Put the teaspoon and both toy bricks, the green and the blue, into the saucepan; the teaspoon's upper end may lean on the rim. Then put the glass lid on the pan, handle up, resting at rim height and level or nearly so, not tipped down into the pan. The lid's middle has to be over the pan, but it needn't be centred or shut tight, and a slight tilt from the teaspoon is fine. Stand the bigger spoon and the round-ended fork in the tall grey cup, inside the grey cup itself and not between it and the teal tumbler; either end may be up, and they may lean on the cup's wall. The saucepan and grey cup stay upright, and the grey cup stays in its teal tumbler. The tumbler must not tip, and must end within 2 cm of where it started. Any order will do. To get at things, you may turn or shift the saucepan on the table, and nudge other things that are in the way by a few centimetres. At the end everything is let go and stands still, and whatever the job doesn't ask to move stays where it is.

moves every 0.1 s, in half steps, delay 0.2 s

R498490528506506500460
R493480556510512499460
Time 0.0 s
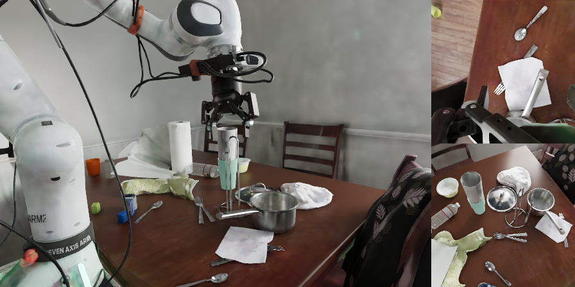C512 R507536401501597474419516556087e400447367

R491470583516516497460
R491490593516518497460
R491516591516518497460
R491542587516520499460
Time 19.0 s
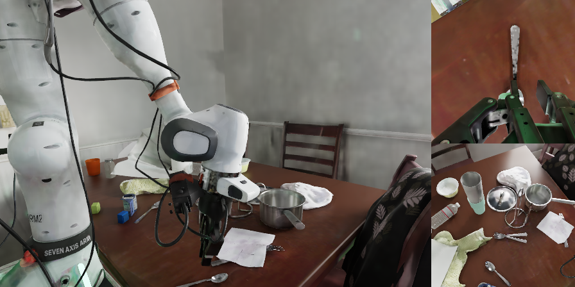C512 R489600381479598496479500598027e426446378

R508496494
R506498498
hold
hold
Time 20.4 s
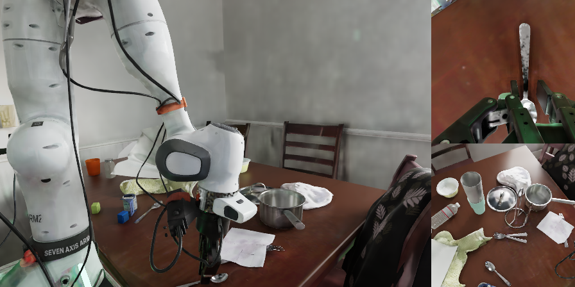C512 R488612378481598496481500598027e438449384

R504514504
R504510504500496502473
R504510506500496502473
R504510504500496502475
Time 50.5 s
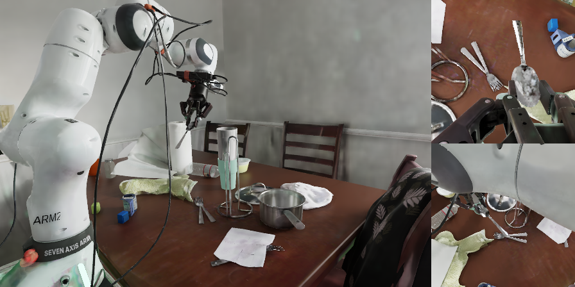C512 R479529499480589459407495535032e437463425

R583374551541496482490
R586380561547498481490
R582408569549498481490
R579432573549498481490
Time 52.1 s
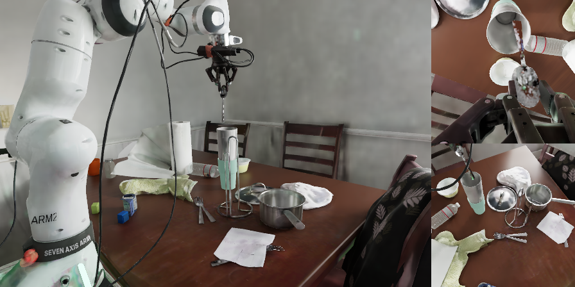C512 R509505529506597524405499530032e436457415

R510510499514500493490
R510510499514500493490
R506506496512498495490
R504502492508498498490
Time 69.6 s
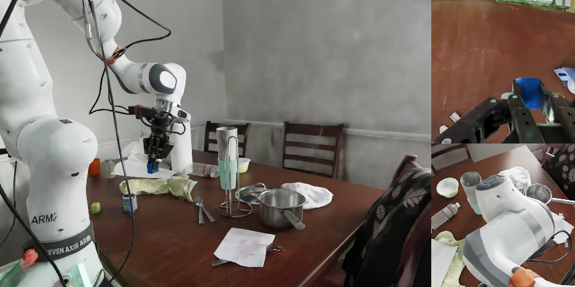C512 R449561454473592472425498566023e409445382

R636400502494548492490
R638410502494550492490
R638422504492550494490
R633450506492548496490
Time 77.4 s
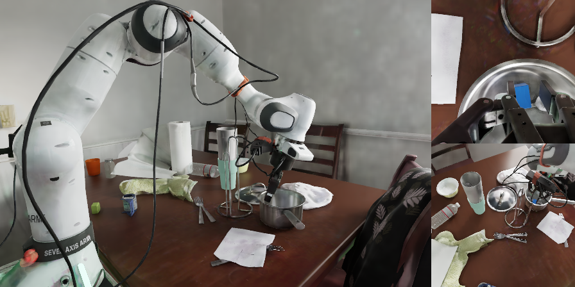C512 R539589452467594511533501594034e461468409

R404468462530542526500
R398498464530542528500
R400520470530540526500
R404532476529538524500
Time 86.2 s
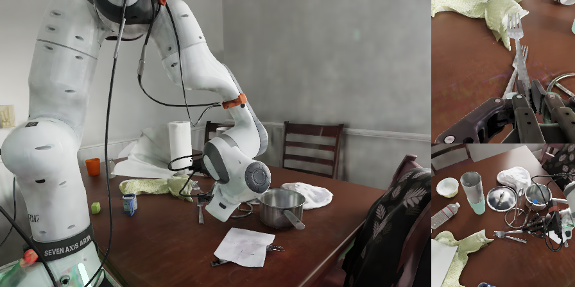C512 R490594456464547580592502540016e454458395

R506500502
R504500502
hold
hold
hold
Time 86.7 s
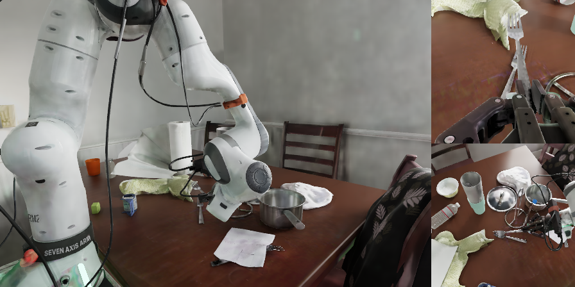C512 R491594456464547581592501540016e454458395

hold
R488452495
R475404489
R459362482498500500490
R442332473494502502490
R445364477494504502490
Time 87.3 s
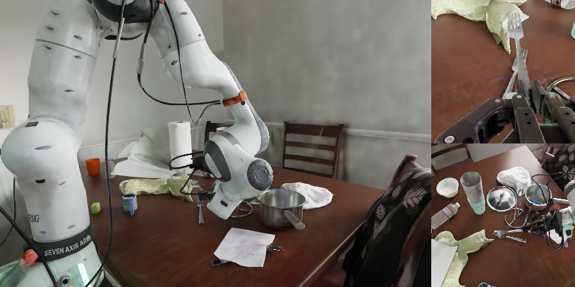C512 R489585456462546580591501543016e446454392

R434362476494504500490
R422364475492502502490
R414354475492500502490
R414342477490500501490
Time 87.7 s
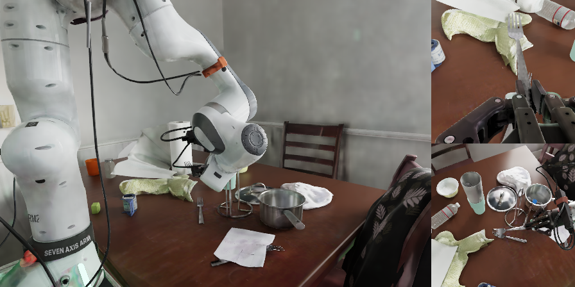C512 R484568454461547579590502544016e429448385

R417336483490500497490
R417334489490498495490
R424336501487496491490
R428342510485492489490
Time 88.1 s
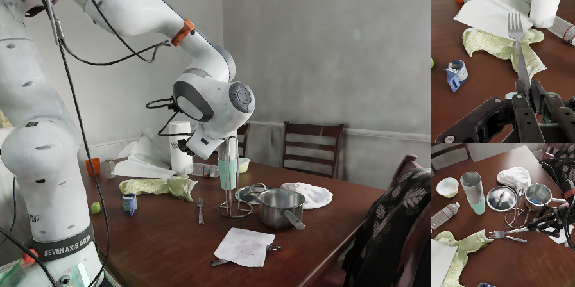C512 R473542452457550575588504548016e404446375

R442348530483488483490
R454350543483486481490
R472354562483482477490
R486358573482478475490
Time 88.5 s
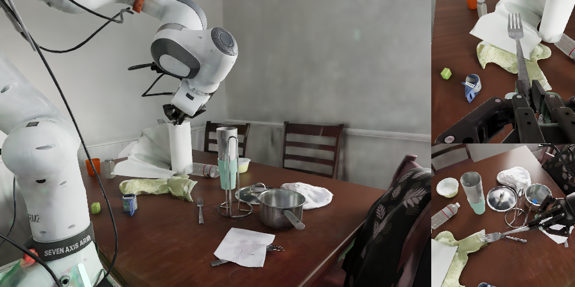C512 R465518456456558569584499554016e388449369

R501366586482474471490
R516372595480472469490
R530382606480468467490
R543390616480466465490
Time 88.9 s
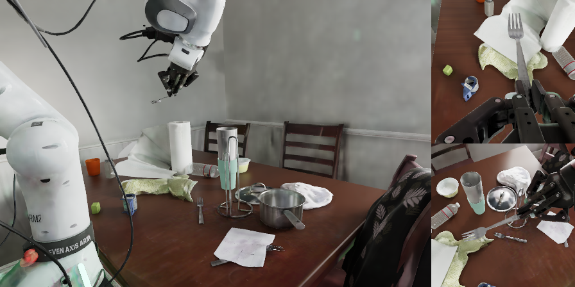C512 R464498467459570559575489565016e388449370

R555404621482466465490
R564414624484464465490
R565430616486468469490
R562440606486468471490
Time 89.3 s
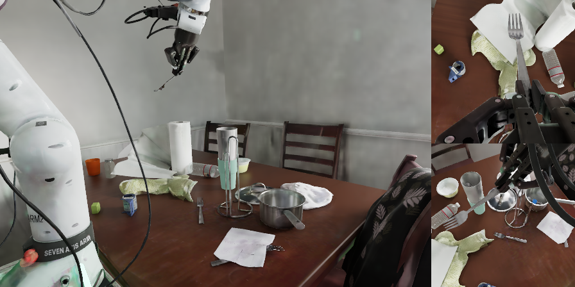C512 R470484482466582546560481578016e400446377

R562452598488470471490
R562458594490470471490
R564464592492468468490
R564468592492466468490
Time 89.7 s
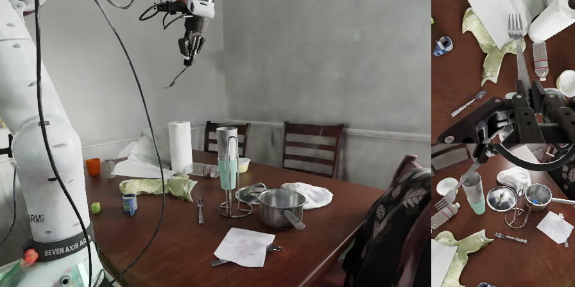C512 R478479493473589537547478586016e412445386

R566476592492466468490
R566482592494466468490
R568492592494464466490
R567498590494462466490
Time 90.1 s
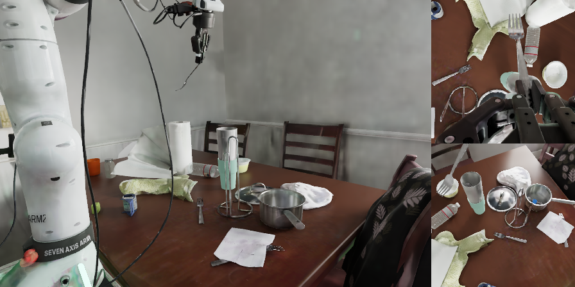C512 R488477504484594529530477593016e424448397

R567506588494462464490
R565512586494462464490
R563522582494460462490
R559530581494460460490
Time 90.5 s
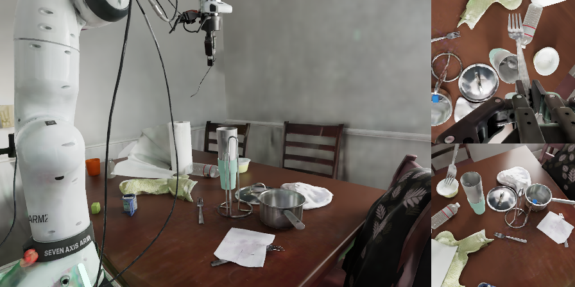C512 R499481514498598521509479597016e433453407

R553540575494458458490
R544546567494458460490
R525530553498468470490
R514532539498470474490
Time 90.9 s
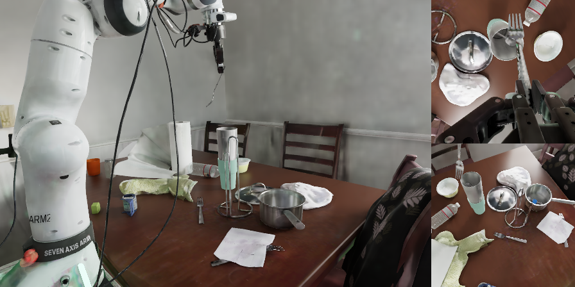C512 R509489523515598515486487598016e438457414

R508530528498472474490
R503530522496474474490
R497526516497478478490
R489520511497480480490
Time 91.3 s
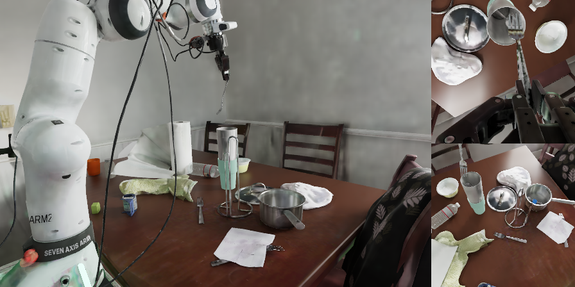C512 R513495526524596514475492596016e438458415

R484514507499482484490
R484508505499484484490
R482506503501484486490
R482506503501484486490
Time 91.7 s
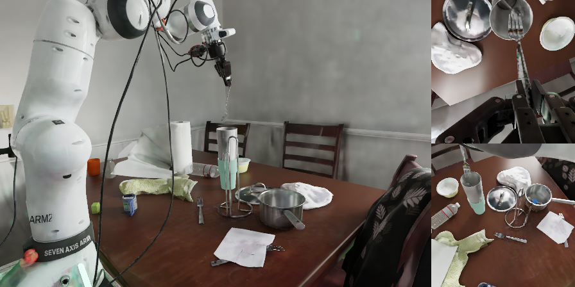C512 R514500528530595512468498595016e436457415

R482508503501486488490
R482506503501486488490
R482500503501488490490
R482494503502490492490
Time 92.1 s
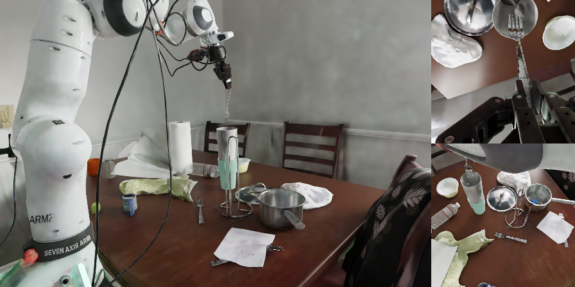C512 R515503527533593512465500594016e435456414

R482490505504492494490
R482488505504492496490
R482488507504492496490
R482488507504492496490
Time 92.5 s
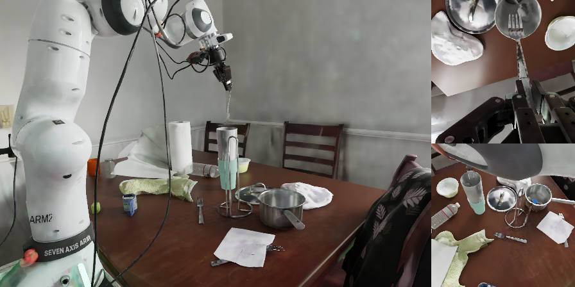C512 R514503527534593512464501593016e434455413

R482490505504494496490
R486492501
R492496498
hold
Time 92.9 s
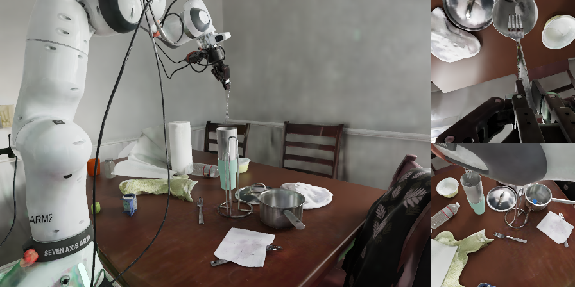C512 R513502528536592515461501592016e433455412

hold
R504504504
R504502504
R504502504
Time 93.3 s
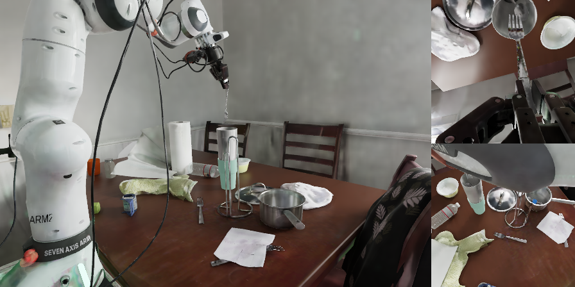C512 R512502528536592515461501592016e432454411

R504500504
R504500504
R502500504
R502500504
R500500506
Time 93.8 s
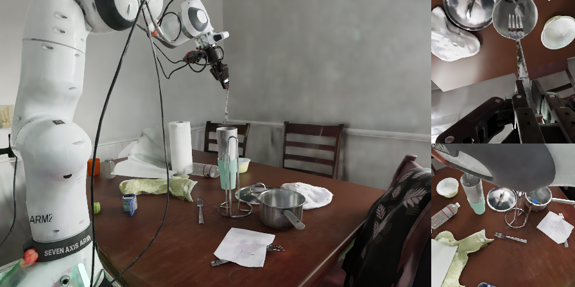C512 R512502527536592515461501592016e432454411

R500500506
R496520502498500506490
R492538500496500508490
R492566498496500508490
R492586498498500506490
R492592496
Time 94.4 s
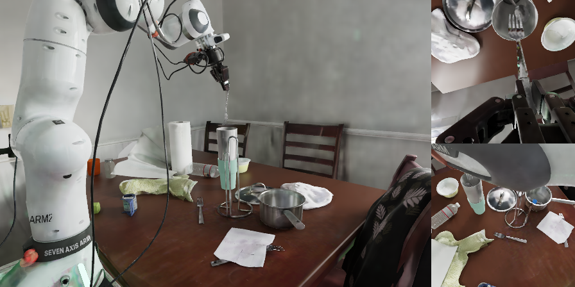C512 R512506528535593514461501592016e433454412

R492596492
R491596490
R493588488
R495590486
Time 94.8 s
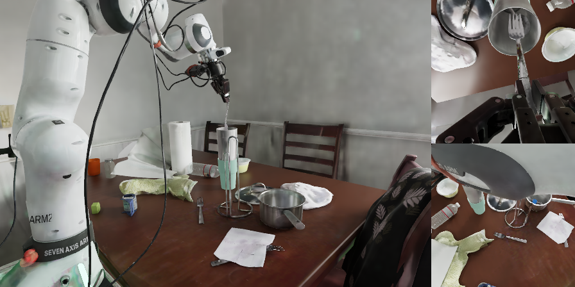C512 R511521529532594514459501591016e434455412

R497592486
R499588486500506498490
R501582486500506498490
R501570486500506498490
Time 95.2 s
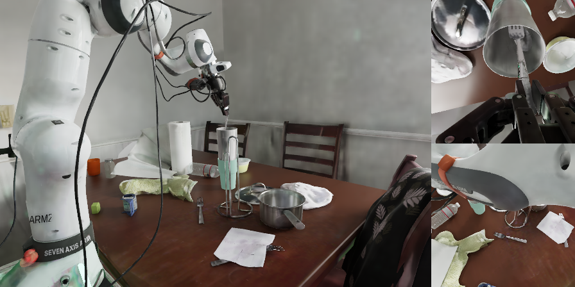C512 R511533529531594514458500591016e435456413

R503558486500506498490
R501548488500506498490
R501538488500506496490
R501530490500506496490
